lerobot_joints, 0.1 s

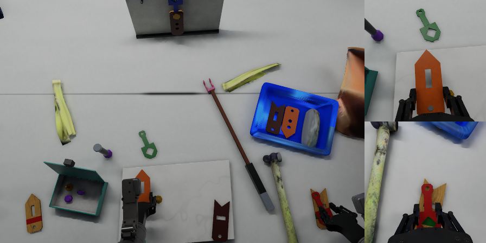R joints 75 87 -108 -98 81 22 4, 439 -412 48, 57 18 -80, 31 -95 0, 28. L joints -60 44 82 -112 -118 12 76, 463 145 80, 58 5 -81, 8 -100 0, 47. Camera 451 8 864, 30 3 -95, 2 -100 -2
{"right_j1.pos": 74.6, "right_j2.pos": 86.6, "right_j3.pos": -107.5, "right_j4.pos": -97.6, "right_j5.pos": 80.6, "right_j6.pos": 21.9, "right_j7.pos": 4.0, "right_grip.pos": 38, "left_j1.pos": -60.5, "left_j2.pos": 43.7, "left_j3.pos": 81.5, "left_j4.pos": -112.1, "left_j5.pos": -118.4, "left_j6.pos": 12.4, "left_j7.pos": 76.0, "left_grip.pos": 65}

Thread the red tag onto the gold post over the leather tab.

{"right_j1.pos": 73.1, "right_j2.pos": 83.2, "right_j3.pos": -108.6, "right_j4.pos": -94.6, "right_j5.pos": 81.8, "right_j6.pos": 18.8, "right_j7.pos": 2.7, "right_grip.pos": 38, "left_j1.pos": -63.1, "left_j2.pos": 36.4, "left_j3.pos": 83.9, "left_j4.pos": -106.4, "left_j5.pos": -120.0, "left_j6.pos": 10.7, "left_j7.pos": 77.2, "left_grip.pos": 3}
